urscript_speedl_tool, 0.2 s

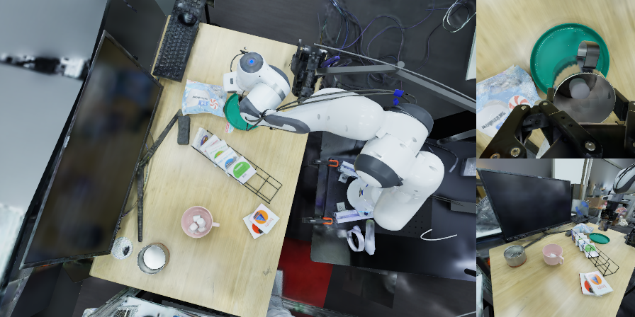R 39 1229 403, 0 100 1, 73 0 -68, 70. Camera 1406, 0 99 13, 100 0 0

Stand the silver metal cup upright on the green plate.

speedl(in_tool([-0.001, -0.002, 0.135, 0.00, 0.00, 0.00]), a=5)
rq_move(169)
